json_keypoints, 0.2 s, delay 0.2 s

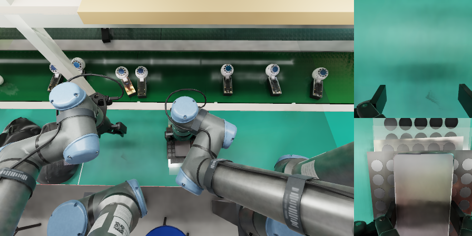R 297 -11 25, 0 0 -100, 7 -100 0, 67. L 294 279 94, 0 0 -100, 7 -100 0, 88. Camera 79 0 758, 41 2 -91, 2 -100 -1
{"right": {"points": [296.6, -11.4, 144.8, 293.9, 32.3, 25.0, 299.7, -54.0, 24.6]}, "left": {"points": [294.2, 278.3, 213.5, 297.9, 224.8, 93.4, 290.8, 332.2, 93.6]}}

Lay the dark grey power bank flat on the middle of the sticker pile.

{"right": {"points": [295.6, -10.3, 145.4, 292.2, 41.1, 25.2, 299.2, -62.7, 25.6]}, "left": {"points": [294.3, 278.4, 213.3, 297.9, 225.0, 93.2, 290.9, 332.3, 93.5]}}
